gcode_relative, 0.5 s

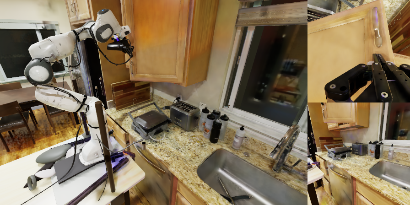R 373 139 937, 60 21 -77, -34 94 -1, 0. Camera -226 -831 1089, 58 69 -44, 76 -65 0

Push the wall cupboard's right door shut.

G91 G1 X58.0 Y41.9 Z-0.4 A0.2 B0.0 C-5.1 S0.0
